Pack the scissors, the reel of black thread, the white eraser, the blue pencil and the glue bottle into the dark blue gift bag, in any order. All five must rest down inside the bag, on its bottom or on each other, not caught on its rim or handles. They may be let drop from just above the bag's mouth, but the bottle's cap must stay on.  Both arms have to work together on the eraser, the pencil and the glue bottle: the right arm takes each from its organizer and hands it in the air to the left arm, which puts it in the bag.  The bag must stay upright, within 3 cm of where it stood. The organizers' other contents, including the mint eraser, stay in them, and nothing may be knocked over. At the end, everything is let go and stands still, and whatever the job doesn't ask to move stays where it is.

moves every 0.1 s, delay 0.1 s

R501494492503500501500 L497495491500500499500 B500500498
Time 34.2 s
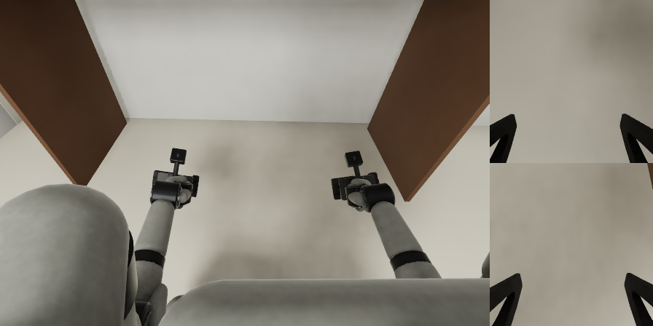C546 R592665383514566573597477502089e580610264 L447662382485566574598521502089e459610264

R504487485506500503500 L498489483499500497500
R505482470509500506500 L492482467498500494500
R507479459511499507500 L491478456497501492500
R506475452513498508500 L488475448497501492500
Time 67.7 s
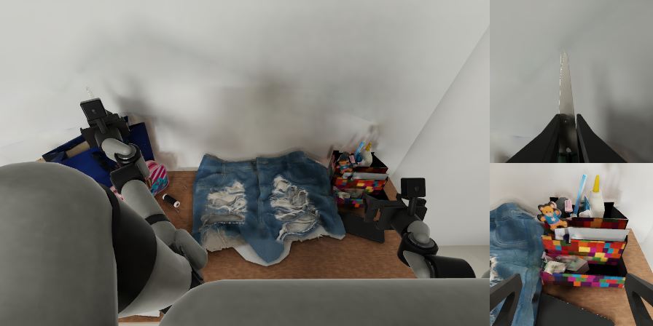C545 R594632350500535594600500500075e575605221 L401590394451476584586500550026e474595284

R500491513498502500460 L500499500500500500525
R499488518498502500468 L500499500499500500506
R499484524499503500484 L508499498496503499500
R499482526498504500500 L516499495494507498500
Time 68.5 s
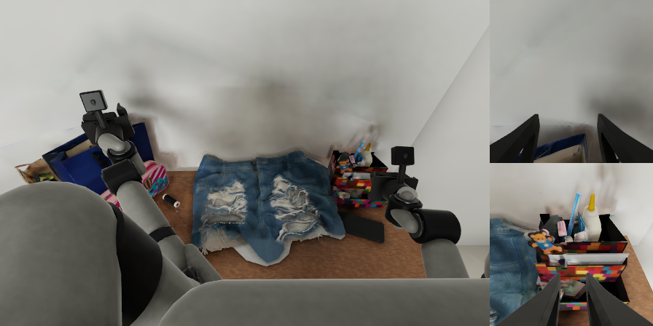C545 R593624366508543590600499492022e577607239 L413587390468495595595502532050e481601275

R499482532497505501500 L544529478477511491500
R499485530496505502500 L538542478476505491500
R500489528496506502500e481496540 L529555479476499492500
R501490528497507503500e476496539 L523558480478494493500
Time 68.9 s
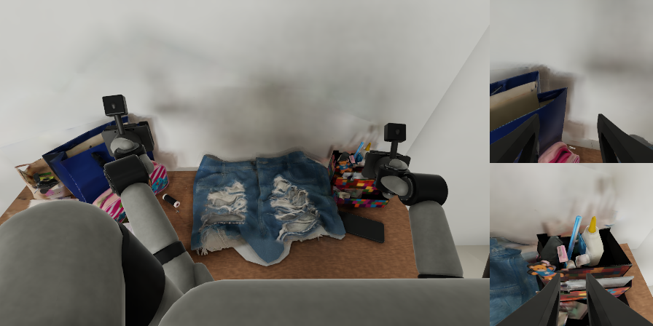C545 R594619377514549586599500484022e576605255 L430600382482530594598497520050e485605267

R498496526497507505500 L519559481478491493500
R500498523497507505500 L520559482478492492500e510498500
R502502518497507504500 L518559485480492493500e510496504
R503504515497507504500e475492525 L515556487481491494500
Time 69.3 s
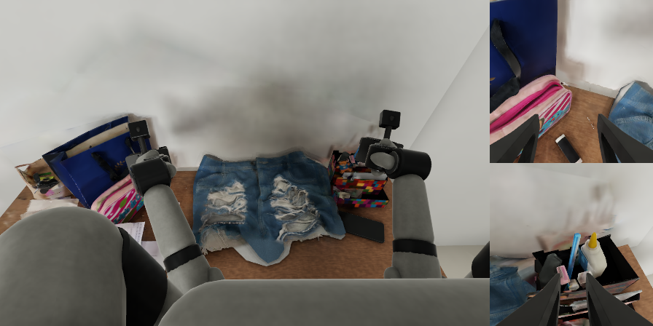C545 R593620388519555581596505474022e567603269 L437627374475561575594497534050e490604267

R504505513497507504500e472492523 L514551492484491494500
R500506514498506506500 L509545496486491494500
R500505514499506506500 L502540500489490496500
R504505512499506505500 L501538502490490497500
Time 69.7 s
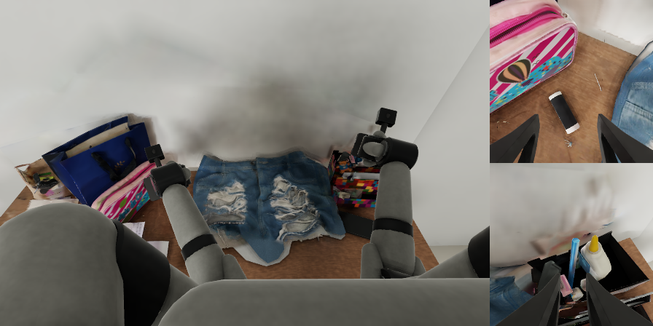C545 R595623392522560577594509466022e560600277 L441646370472577558589498546050e494601272

R503502510499505503500e482488518 L504530503492493497500
R501500508499504502500e481489516 L503520504495495497500e497488518
R496497507501502503500 L502508505498497498500
R497496504 L501501502
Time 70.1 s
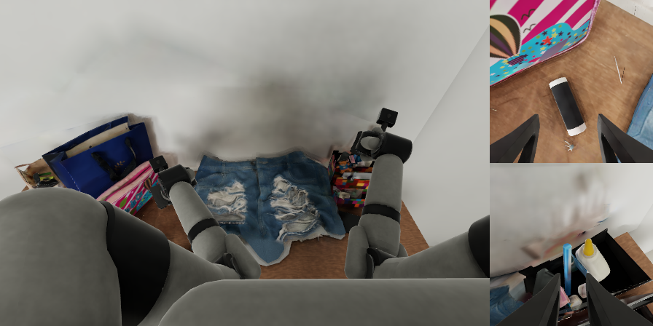C545 R597626394526562574590512459022e554597282 L441658370469583546584501555050e495596280

R501497501
R501498501
R500497501
R500498501
R500498501
R500498501
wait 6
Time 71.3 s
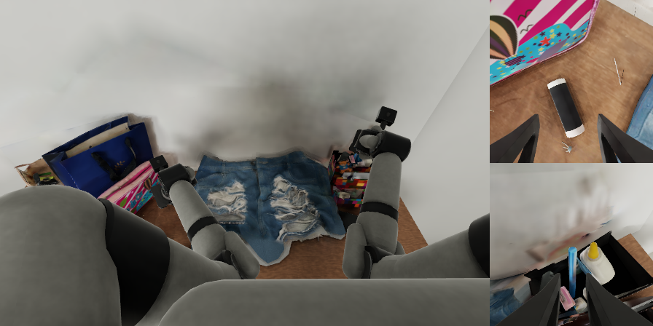C545 R596625395525562574590513459022e554596284 L441658371469583546583500555050e494595281

R502504506 L498505503
R504509512499499499500 L495511505
R505511514 L495513506500501501500
R506508515 L492511507
R508506512e499488513 L494510505
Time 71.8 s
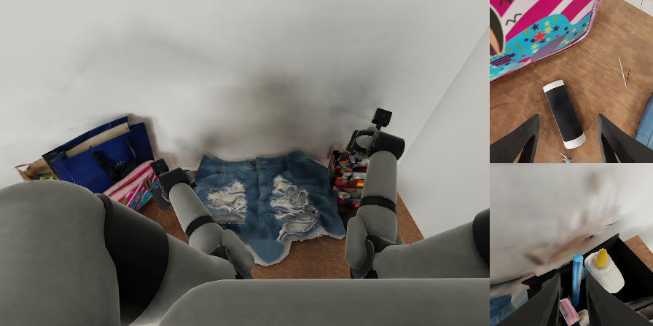C545 R597630400525563574590513459022e555593287 L440664373470584546583500555050e492595283

R506505510e498488512 L495507504
R502505511 L497506503
R500505511 L497506503
R501500507 L497503501
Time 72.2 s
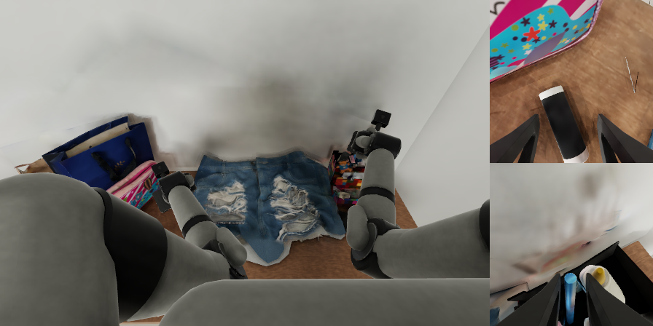C545 R599634405525563574591512460022e556589292 L439668374470584546584500555050e490594284

R504497502 L497499501
R504498499 L497497501
R503500498 L498498501
R503500498 L498498501
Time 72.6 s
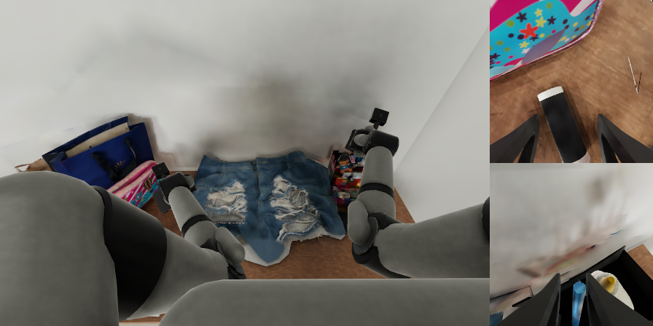C545 R599633405525562574591512460022e556588293 L439669374470584546584500555050e489594285

R502500499 L498498500
L499498500
hold
hold
